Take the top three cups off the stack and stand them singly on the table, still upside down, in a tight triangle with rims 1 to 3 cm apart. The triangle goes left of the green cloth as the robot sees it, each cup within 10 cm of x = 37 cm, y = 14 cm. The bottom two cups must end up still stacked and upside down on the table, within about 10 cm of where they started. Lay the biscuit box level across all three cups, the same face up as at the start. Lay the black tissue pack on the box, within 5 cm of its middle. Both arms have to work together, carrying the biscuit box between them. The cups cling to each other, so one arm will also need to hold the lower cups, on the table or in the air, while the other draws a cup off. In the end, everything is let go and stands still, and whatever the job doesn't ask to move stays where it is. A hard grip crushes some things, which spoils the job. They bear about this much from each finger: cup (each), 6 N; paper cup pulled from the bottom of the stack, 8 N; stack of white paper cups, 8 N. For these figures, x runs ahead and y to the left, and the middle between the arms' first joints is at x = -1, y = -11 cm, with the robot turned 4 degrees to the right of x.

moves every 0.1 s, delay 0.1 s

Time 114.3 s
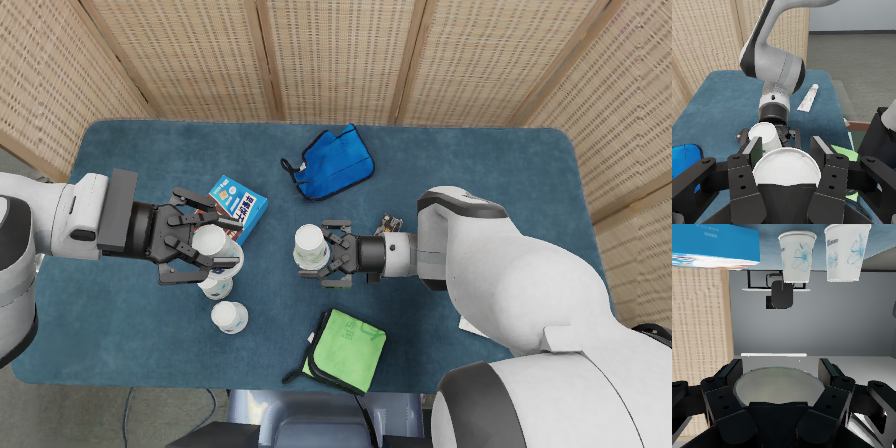C570 R484675300400500500500500400069e546573237 L464629289588548502502501400046e426551179

L468503481502502498500
L468506481503502497500
L467510480503502497500
L463515478502502497500
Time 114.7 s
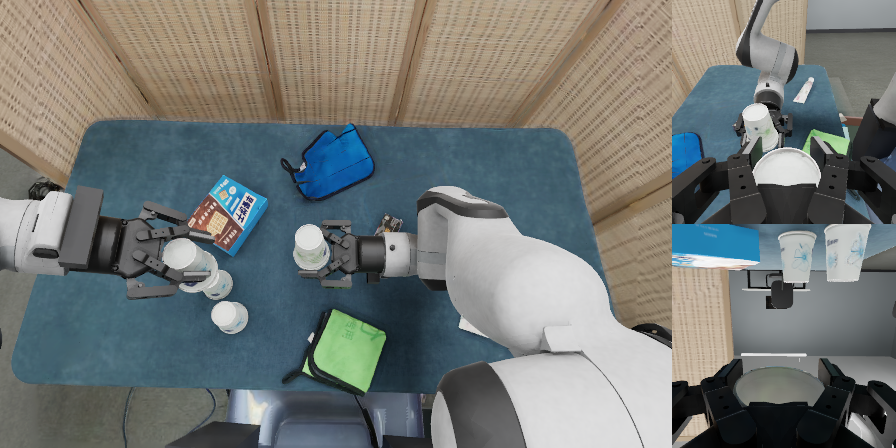C570 R484675300400500500500500400069e546573237 L454632285588548502502501400046e425551178

L470512482502502497500
L472518484502502497500
L473523486502502498500
L471530485501503498500
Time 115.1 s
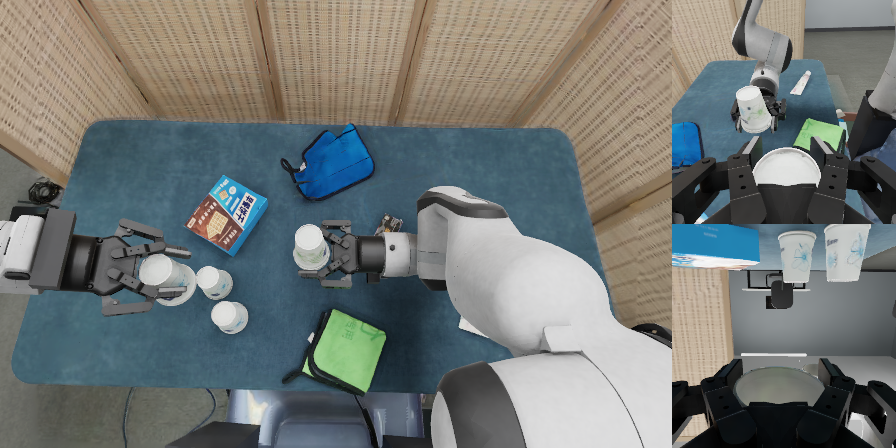C570 R484675300400500500500500400069e546573237 L444637280588548503502502400046e424551178

L476524488501502497500
L478528489501502497500
L480532490501502497500
L480538489501503497500
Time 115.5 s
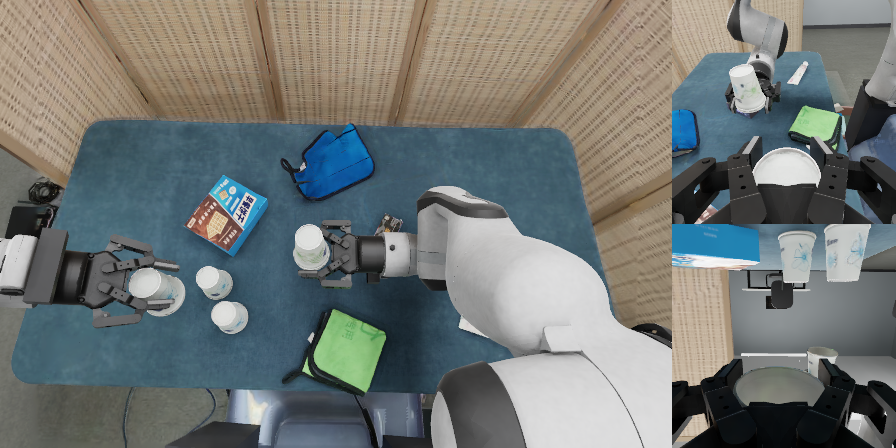C570 R484675300400500500500500400069e546573237 L437645277587549502502502400046e423551183

L484531492502502497500
L486535494502502497500
L487539496
L487545497
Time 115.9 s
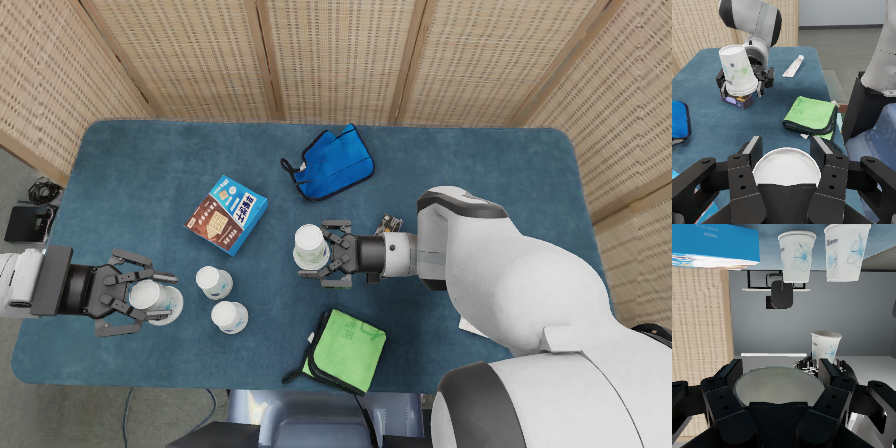C570 R484675300400500500500500400069e546573237 L433655274588547501500501400046e422551191

L489538499
L492540500
L494541503502499498500
L495546505503498498500
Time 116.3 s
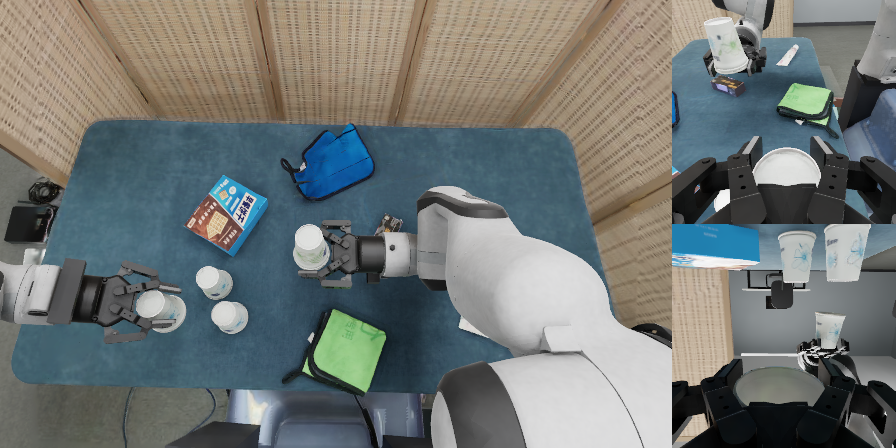C570 R484675300400500500500500400069e546573237 L431667272588548499498500400046e420552201

L496537506503498498500
L497540506503498498500
L499542507503499498500
L499545508503499498500
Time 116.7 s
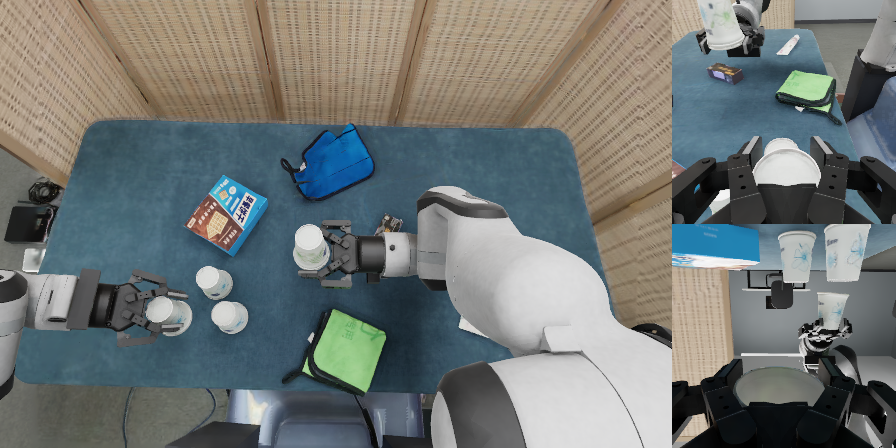C570 R484675300400500500500500400069e546573237 L430678271588548500499501400046e419554212

L500539508503500498500
L499537509502500498500
L498533510503500498500
L498529511503499498500
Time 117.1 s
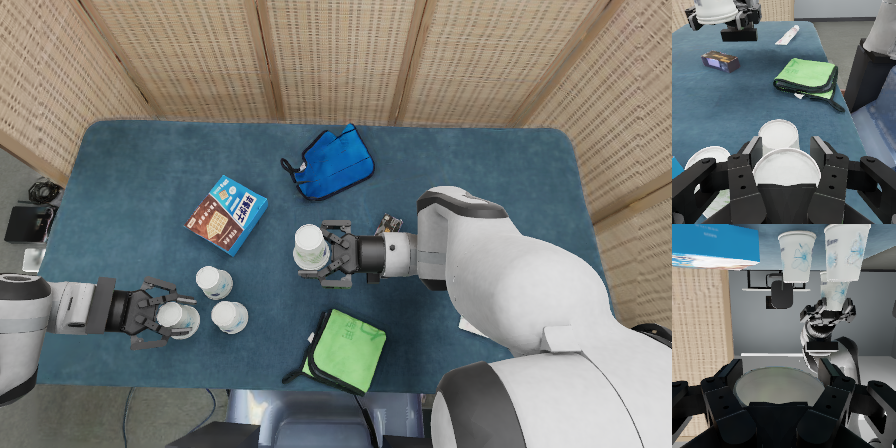C570 R484675300400500500500500400069e546573237 L431689271588548499499500400046e418558222

L498525511503499498500
L498522510503499498500
L498518510503499498500
L498516510503498498500
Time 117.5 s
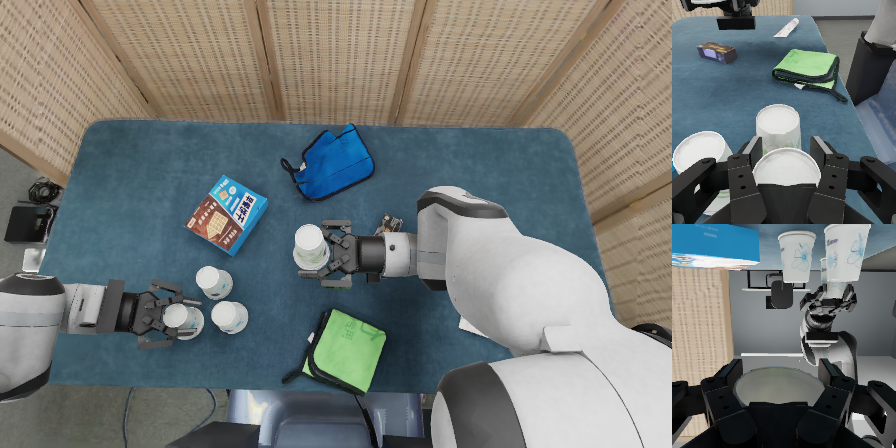C570 R484675300400500500500500400069e546573237 L431696271588548498498500400046e418561229

L498514510504498498500
L498514510504498498500
L498513509504498498500
L498511509504498497500
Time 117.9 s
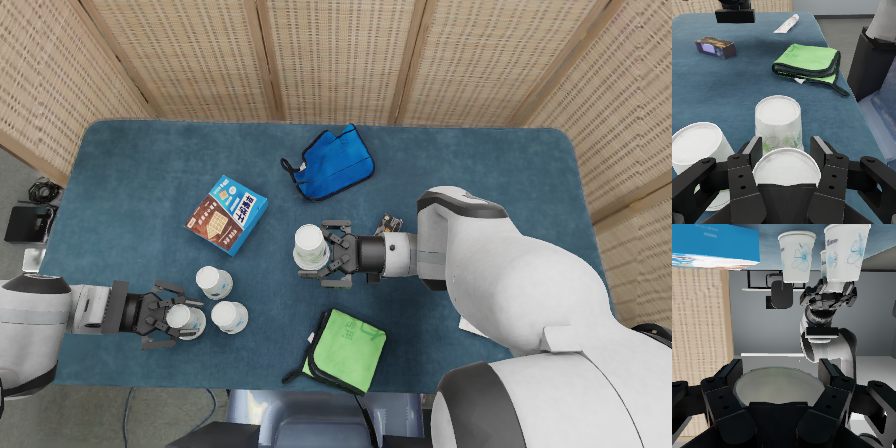C570 R484675300400500500500500400069e546573237 L431699271588548498498500400046e418563232

L499508509504498497500
L499506510503498497500
L499504510503498498500
L499503510504498498500
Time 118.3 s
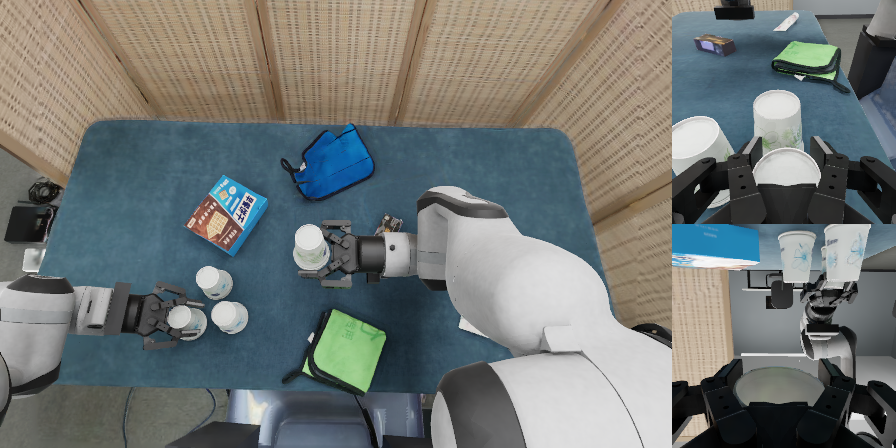C570 R484675300400500500500500400069e546573237 L431701271588548498498500400046e417564234

L499502510504498498500
L499502507503499498500
L499502504
L499501502
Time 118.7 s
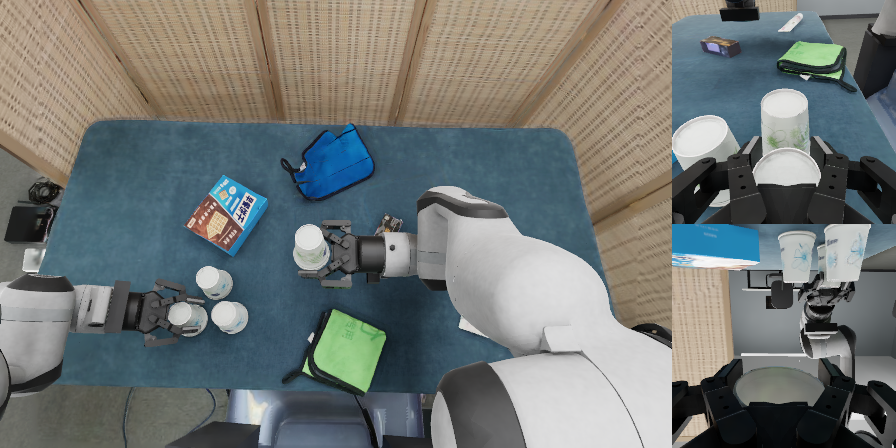C570 R484675300400500500500500400069e546573237 L430701273588547501500502400046e416565235

hold
L501498500
L501497500
L502498500
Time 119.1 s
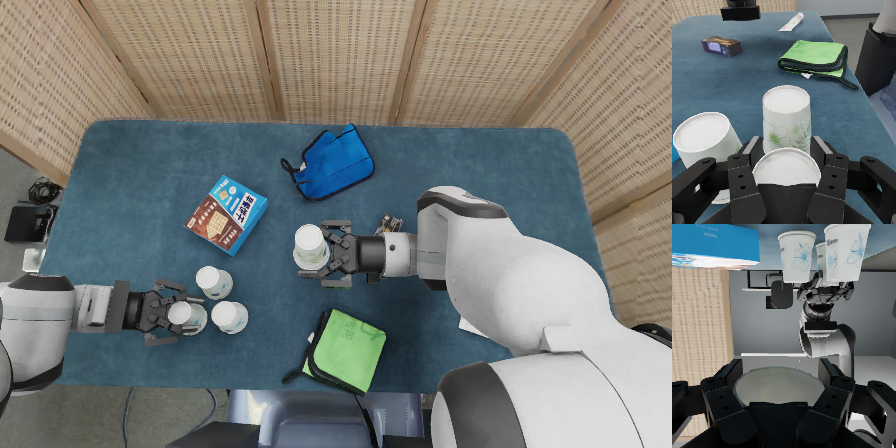C570 R484675300400500500500500400069e546573237 L430702273588547501500503400046e416566236

L501498500
hold
hold
hold
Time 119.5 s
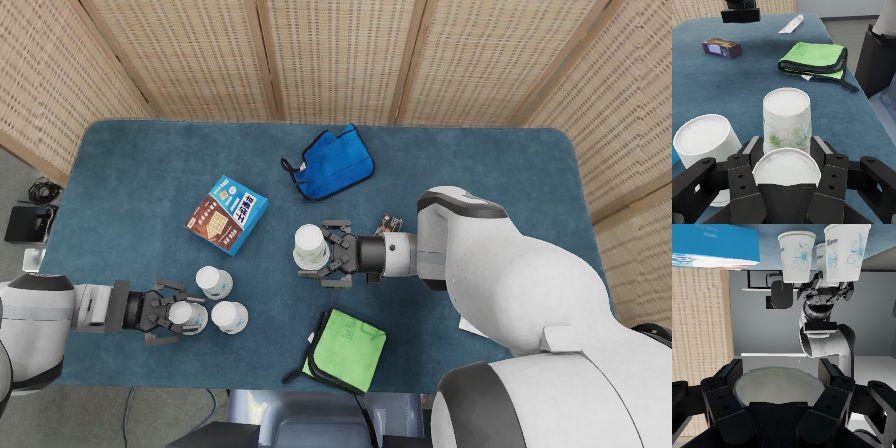C570 R484675300400500500500500400069e546573237 L430701273589546501499503400046e416566236

hold
L500500499500500500518
L500500499500500500518
L500500499500500500514
L500500500500500500505
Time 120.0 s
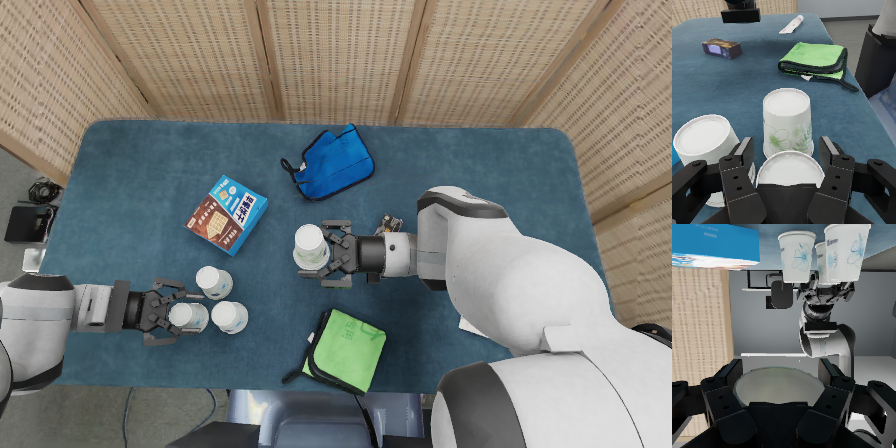C570 R484675300400500500500500400069e546573237 L430701273589546501499503400061e416566236

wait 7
L499489499
L497478499
L499458501
L502441502499500501500
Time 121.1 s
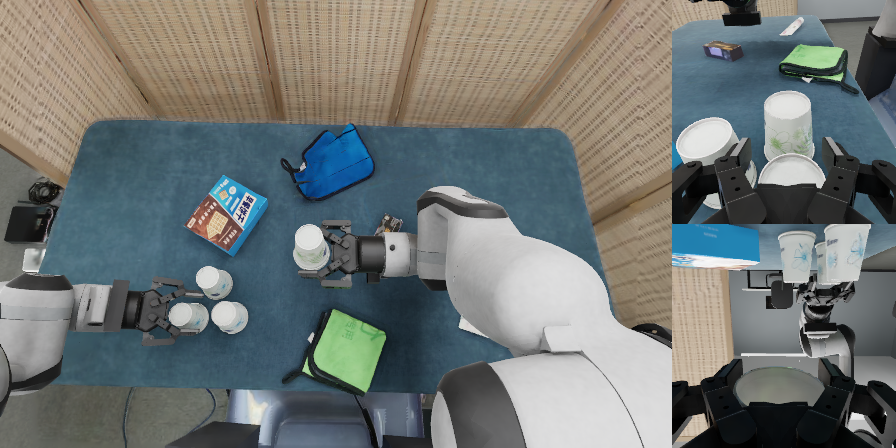C570 R484675300400500500500500400069e546573237 L430700274589545501500504400064e416565234

L515431507498500502521
L528427511498500503521
L543433514498500503518
L554441515498501503508
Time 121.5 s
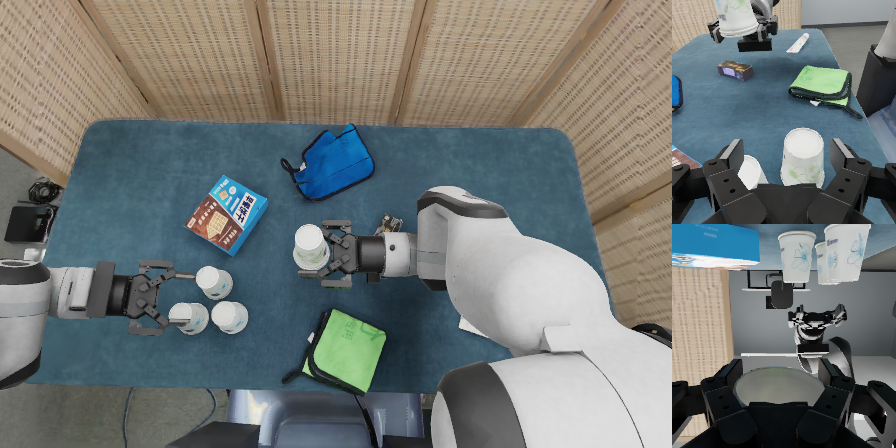C570 R484675300400500500500500400069e546573237 L433683279589545502501504400081e419558222

L559449517498501504500
L559454520498499504500
L558458522498498505500
L556459523498498504500
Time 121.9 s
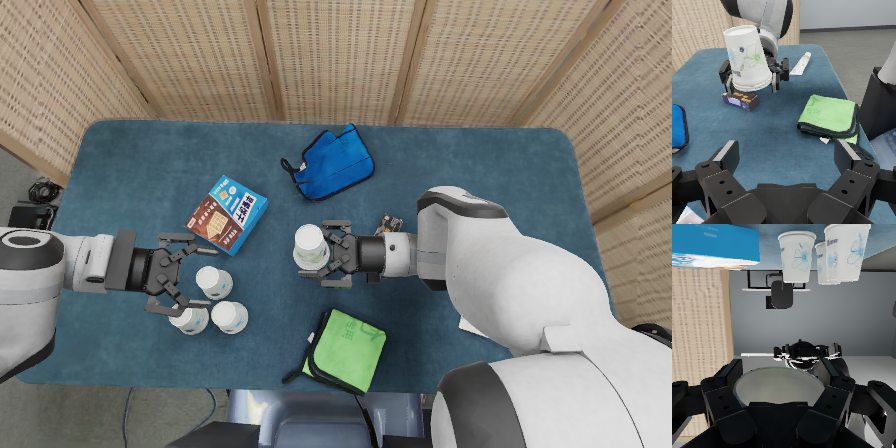C570 R484675300400500500500500400069e546573237 L449666286589545499498503400085e424552208

L555459524499497504500
L554458527499497504500
L550466525499497504500
L547474522499498504500
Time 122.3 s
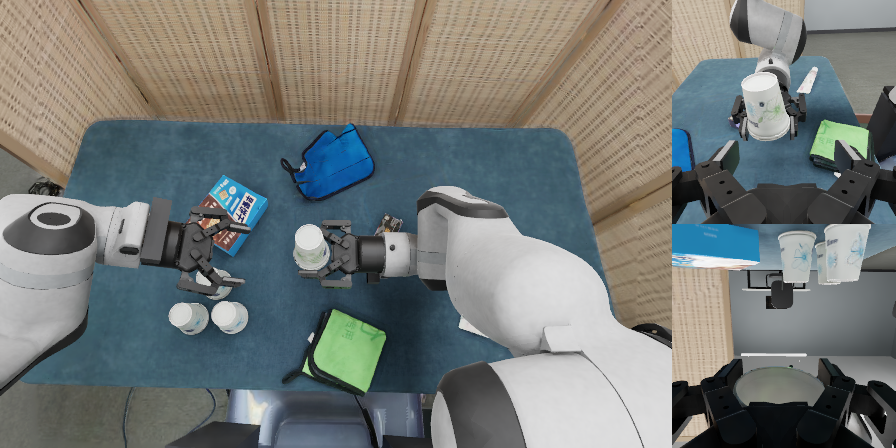C570 R484675300400500500500500400069e546573237 L466654293589546499498502400085e427551201

L544482520499498504500
L544496516499497504500
L545507513499497504500
L543514510498497503500
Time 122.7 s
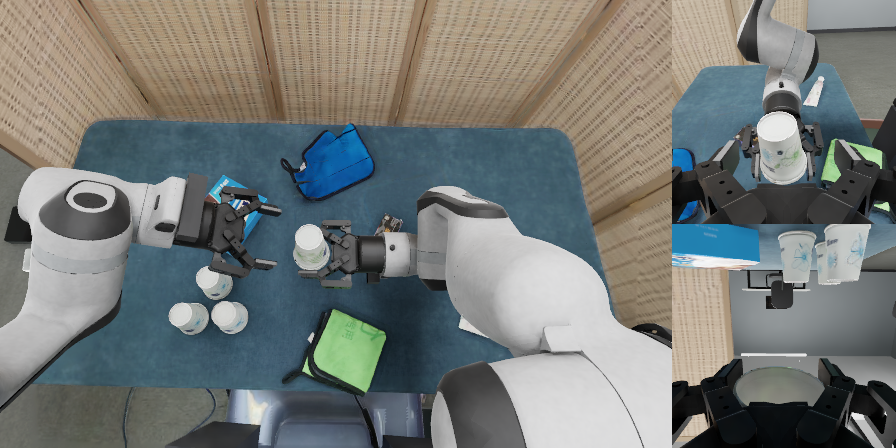C570 R484675300400500500500500400069e546573237 L480648298588547499498502400085e429551200

L532515507498498503500
L525518506498498503500
L520518507499498503500
L518517507499498503500
